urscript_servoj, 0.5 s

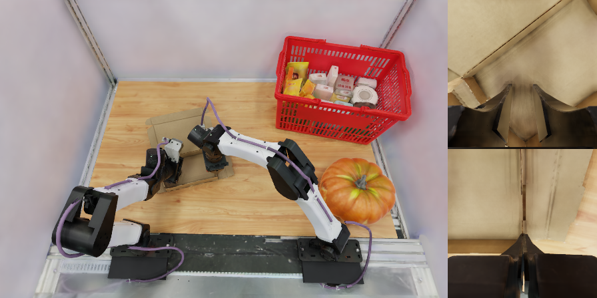R joints 55 132 108 -54 9 39, 274 73 33, 24 7 -97, 25 -97 -1, 0. L joints -13 75 18 14 5 5, 277 224 20, 68 -26 -68, -35 -94 1, 31. Camera -164 17 952, 50 3 -87, 3 -100 -2
servoj([0.9547, 2.3098, 1.8824, -0.9376, 0.1497, 0.6875]) # right
rq_move(254) # right
servoj([-0.2354, 1.3011, 0.3131, 0.2358, 0.0912, 0.0882]) # left
rq_move(169) # left

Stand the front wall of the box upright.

servoj([0.9459, 2.3961, 2.0144, -1.0447, 0.1201, 0.6750]) # right
rq_move(255) # right
servoj([-0.2335, 1.3031, 0.3020, 0.1806, 0.0643, 0.0802]) # left
rq_move(172) # left
